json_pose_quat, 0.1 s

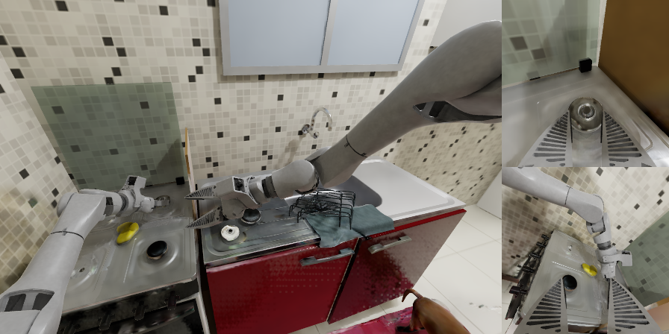R 494 203 208, 10 90 -42, 82 17 55, 77. L 738 428 40, 78 -11 -62, -14 -99 0, 53. Base. Camera 48 25 616, 87 1 -50, 1 -100 0
{"right": {"position": [0.494, 0.203, 0.208], "rotation": [0.212, -0.414, -0.735, -0.493], "gripper": 0.077}, "left": {"position": [0.738, 0.428, 0.040], "rotation": [0.032, 0.897, -0.063, 0.436], "gripper": 0.053}, "base": [0.000, 0.000, 0.000]}

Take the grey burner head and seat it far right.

{"right": {"rotation": [0.212, -0.414, -0.736, -0.492], "gripper": 0.078}, "left": {"position": [0.738, 0.428, 0.038], "rotation": [0.033, 0.898, -0.063, 0.434], "gripper": 0.041}}
